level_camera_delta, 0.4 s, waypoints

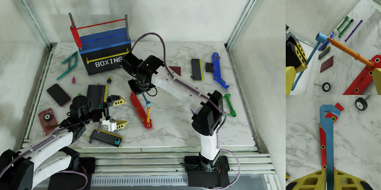R -6 746 461, -9 95 29, 91 -4 41, 7. L -76 758 352, 97 15 19, 0 79 -61, 92. Camera 946, 0 87 50, 100 -1 0

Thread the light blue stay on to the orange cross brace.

R502492499501500502493 L500500501499500501501
